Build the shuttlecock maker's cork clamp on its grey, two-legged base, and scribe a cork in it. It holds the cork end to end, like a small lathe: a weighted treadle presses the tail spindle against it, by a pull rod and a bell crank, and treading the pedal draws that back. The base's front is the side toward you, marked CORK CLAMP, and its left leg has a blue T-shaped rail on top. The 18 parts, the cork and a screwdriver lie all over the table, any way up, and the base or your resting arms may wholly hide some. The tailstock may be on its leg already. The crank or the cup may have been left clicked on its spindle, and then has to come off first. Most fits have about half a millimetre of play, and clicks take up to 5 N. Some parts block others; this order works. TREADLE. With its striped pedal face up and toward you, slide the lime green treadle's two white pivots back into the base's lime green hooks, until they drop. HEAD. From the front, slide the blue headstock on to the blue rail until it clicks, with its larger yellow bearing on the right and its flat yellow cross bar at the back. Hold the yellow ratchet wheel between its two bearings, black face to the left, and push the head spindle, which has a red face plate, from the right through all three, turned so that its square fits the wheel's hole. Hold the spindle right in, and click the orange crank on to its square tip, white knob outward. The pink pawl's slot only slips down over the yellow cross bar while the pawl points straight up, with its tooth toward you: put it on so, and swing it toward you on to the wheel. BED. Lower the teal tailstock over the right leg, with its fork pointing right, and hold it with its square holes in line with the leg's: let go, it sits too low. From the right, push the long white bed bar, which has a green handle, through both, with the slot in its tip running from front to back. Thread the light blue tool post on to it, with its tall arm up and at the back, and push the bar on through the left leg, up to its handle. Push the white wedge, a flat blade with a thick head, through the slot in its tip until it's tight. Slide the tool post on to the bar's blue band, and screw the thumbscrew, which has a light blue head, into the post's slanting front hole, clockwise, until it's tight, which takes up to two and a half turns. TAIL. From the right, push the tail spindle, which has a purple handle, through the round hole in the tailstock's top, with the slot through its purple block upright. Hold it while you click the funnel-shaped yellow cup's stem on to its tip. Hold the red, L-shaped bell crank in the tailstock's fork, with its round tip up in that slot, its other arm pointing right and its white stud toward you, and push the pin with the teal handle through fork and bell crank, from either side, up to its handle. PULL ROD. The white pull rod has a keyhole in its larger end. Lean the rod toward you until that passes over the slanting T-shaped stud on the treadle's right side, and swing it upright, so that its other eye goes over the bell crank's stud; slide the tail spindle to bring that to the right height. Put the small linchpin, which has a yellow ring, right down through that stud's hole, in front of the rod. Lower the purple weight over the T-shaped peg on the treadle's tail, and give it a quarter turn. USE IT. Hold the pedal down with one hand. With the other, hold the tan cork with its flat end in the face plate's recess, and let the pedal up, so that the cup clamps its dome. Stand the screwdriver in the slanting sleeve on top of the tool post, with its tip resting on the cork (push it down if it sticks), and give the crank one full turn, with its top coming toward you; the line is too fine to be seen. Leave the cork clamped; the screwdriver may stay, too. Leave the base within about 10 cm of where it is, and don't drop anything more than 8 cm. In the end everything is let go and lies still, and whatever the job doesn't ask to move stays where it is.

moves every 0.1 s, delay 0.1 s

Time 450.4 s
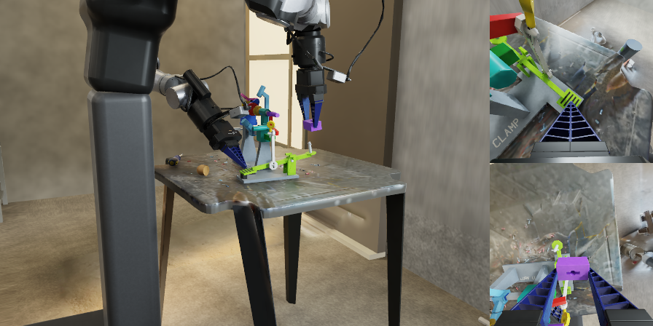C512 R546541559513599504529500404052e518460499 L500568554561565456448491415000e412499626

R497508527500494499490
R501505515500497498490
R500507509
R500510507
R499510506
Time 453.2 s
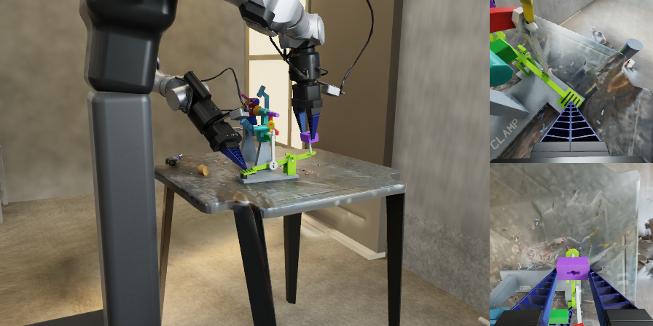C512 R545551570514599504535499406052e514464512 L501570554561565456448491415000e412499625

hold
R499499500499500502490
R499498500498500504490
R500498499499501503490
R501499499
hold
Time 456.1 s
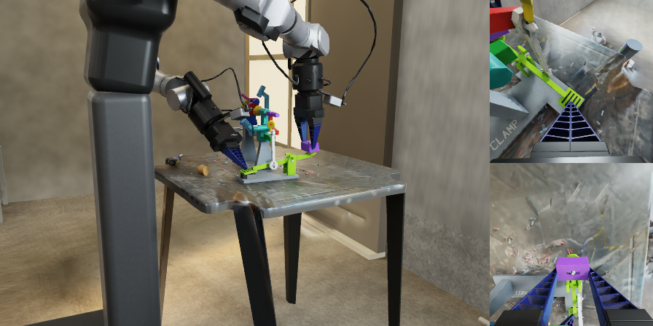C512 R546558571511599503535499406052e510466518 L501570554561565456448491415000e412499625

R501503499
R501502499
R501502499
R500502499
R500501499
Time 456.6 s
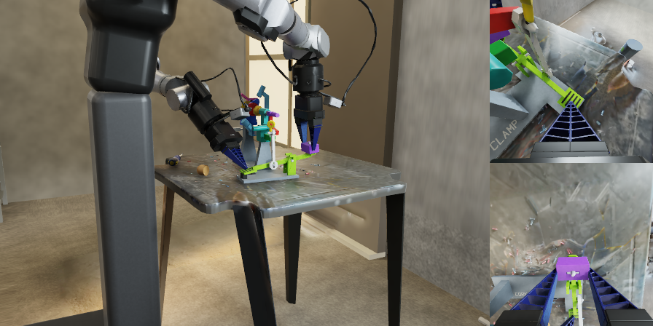C512 R546559571511599503535499406052e510466519 L501569554561565455448491415000e412499625

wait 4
R500499500
R500500499
R501501498
R500501498
R499501499
R498501500
R498501501
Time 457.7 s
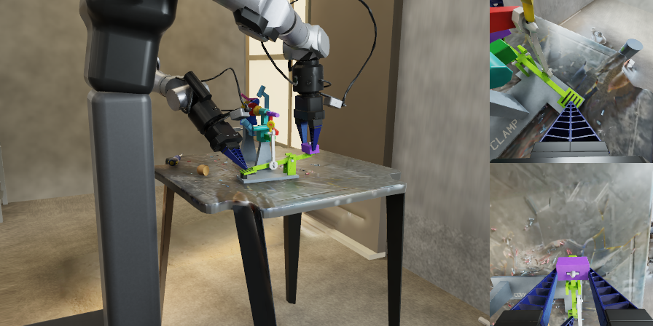C512 R546560570511599503535499406052e510467518 L501570554561565456448491415000e412499625

R499501501
R500501502
R500500501
R501500500
R501500499
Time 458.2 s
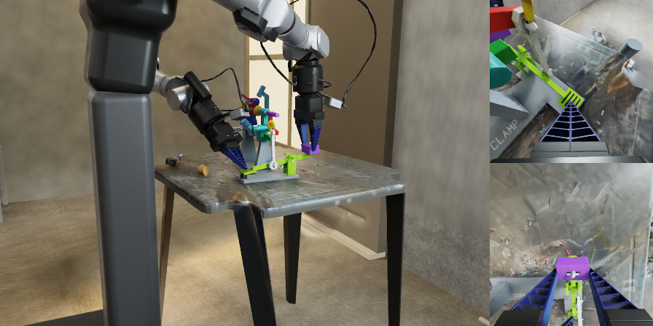C512 R546560570511599503535499406052e510467519 L501570554561565456448491415000e412499625

R500500499
R499500499
R498500499
R499500500
R500500502
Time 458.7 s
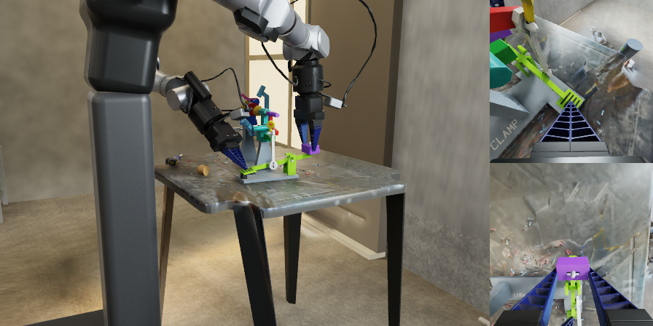C512 R546560570511599503535499406052e510467518 L501570554561565456448491415000e412499625

R500500502
hold
hold
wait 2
R499500501501508501490
R499500501502516501490
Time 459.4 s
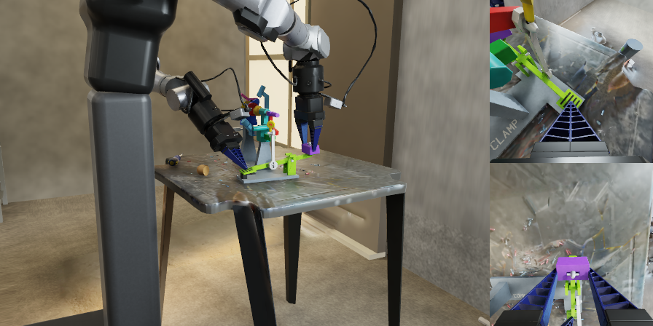C512 R546560570511599503535499406052e510467519 L501570554561565456448491415000e412499625

R500500501503518501490
R499500501503518501490
R499500501503519501490
R500500501503519501490
R500500501503518501490
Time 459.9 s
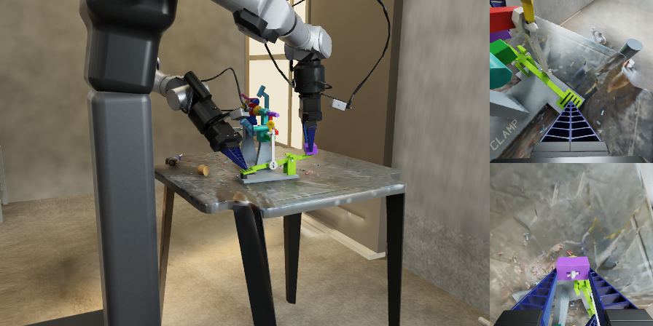C512 R546560570510599503499504400052e510468517 L501570554561565456448491415000e412499625

R499500501503518501490
R499500501503519501490
R499500501503519501490
R499500501503518501490
R500500500503518501490
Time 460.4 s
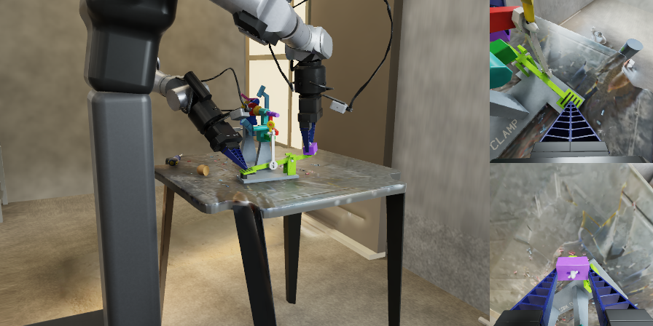C512 R546560571510599505464508407052e511469514 L501570554561565456448491415000e412499625

R500500500503518501490
R500500500503518501490
R499500501503519501490
R499500501503519501490
R500500500503518501490
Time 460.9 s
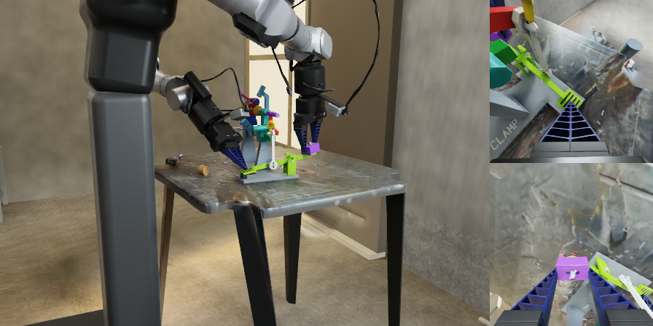C512 R546560571510599506434512426052e511471510 L501570554561565456448491415000e412499625

R500500500503518501490
R500500500503518501490
R499500500503519501490
R499500500503519501490
R499500500503518501490e495510495
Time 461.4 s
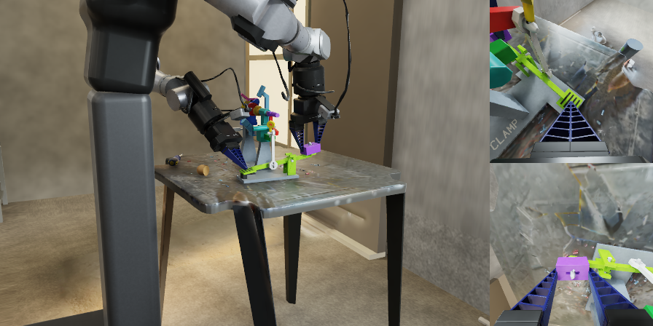C512 R546560571511599508412513454052e511473507 L501570554561565456448491415000e412499625

R499500500501510500490e495508498
hold
hold
hold
hold
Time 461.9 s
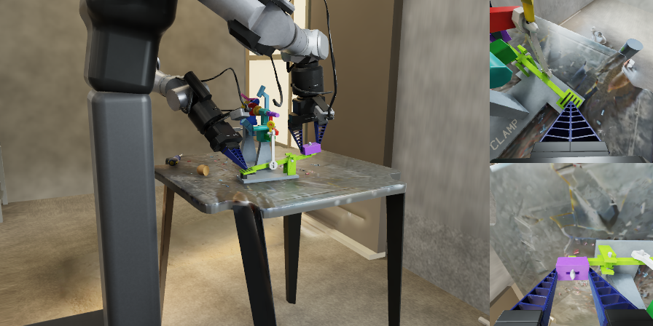C512 R546560571512599508407514466052e510475506 L501570554561565456448491415000e412499625

R500500501500500500514
R500500500500500500512
R500500500500500500510
hold
hold
